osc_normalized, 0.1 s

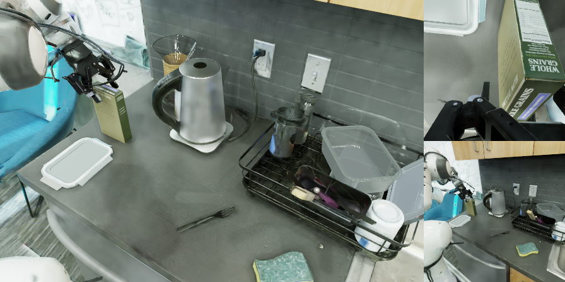R 561 337 156, 6 -53 -84, 99 11 1, 75. Camera 14 -340 695, 64 38 -66, 51 -86 0

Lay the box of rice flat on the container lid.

[0.000, 0.000, 0.000, 0.000, 0.000, 0.000, -0.70]
